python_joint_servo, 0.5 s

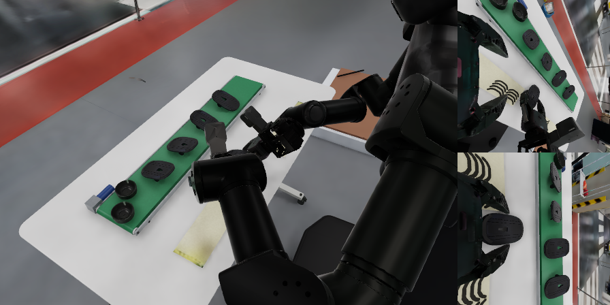R joints -13 -15 46 -104 -62 35 -69, 437 -16 12, 66 -3 -75, -4 -100 0, 86. L joints -25 66 -40 -126 58 50 -3, 418 156 106, 41 -50 -77, -77 -64 0, 96. Camera 113 645 799, 33 -62 -72, -88 -47 0
right.servo_j([-0.234, -0.263, 0.808, -1.819, -1.073, 0.603, -1.200])
right.gripper.move(0.086)
left.servo_j([-0.444, 1.143, -0.695, -2.191, 1.016, 0.872, -0.058])
left.gripper.move(0.096)

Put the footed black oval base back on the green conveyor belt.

right.servo_j([-0.258, -0.283, 0.844, -1.812, -1.101, 0.571, -1.214])
right.gripper.move(0.069)
